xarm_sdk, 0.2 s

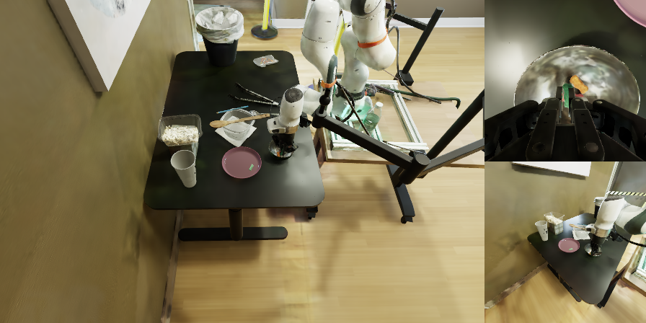R 308 259 34, -1 0 -100, 79 -61 -1, 11. Camera 464 1075 1037, 3 -60 -80, -100 -5 0
arm.set_servo_cartesian([308.4, 259.3, 34.1, -179.5, 0.5, 52.3])
arm.set_gripper_position(101)

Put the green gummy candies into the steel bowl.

arm.set_servo_cartesian([313.3, 260.4, 39.0, -179.7, 0.3, 53.0])
arm.set_gripper_position(0)
